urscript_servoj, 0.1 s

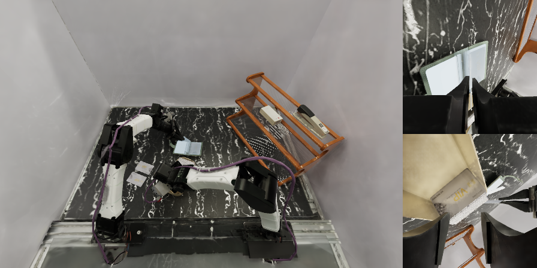R joints 69 113 76 -27 26 -70, 254 65 77, 55 22 -81, 56 62 55, 46. L joints -12 135 102 -33 44 -30, 457 72 56, 16 -75 -65, 7 -65 76, 2. Camera -110 -20 812, 62 -2 -79, -1 -100 1
servoj([1.2054, 1.9666, 1.3197, -0.4654, 0.4529, -1.2184]) # right
rq_move(126) # right
servoj([-0.2121, 2.3606, 1.7822, -0.5700, 0.7766, -0.5189]) # left
rq_move(249) # left

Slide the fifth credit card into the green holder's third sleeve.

rq_move(128) # right
servoj([-0.1850, 2.4164, 1.8358, -0.6600, 0.8227, -0.4464]) # left
rq_move(255) # left
